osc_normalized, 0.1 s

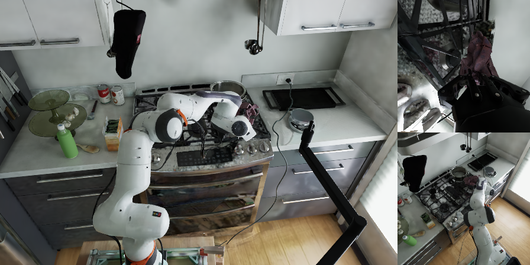R 677 -478 127, 84 -19 -51, 49 -13 86, 19. Camera -508 -210 1044, 76 -2 -65, -2 -100 0

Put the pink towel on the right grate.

[-0.006, 0.003, -0.017, 0.000, 0.000, 0.000, 1.00]
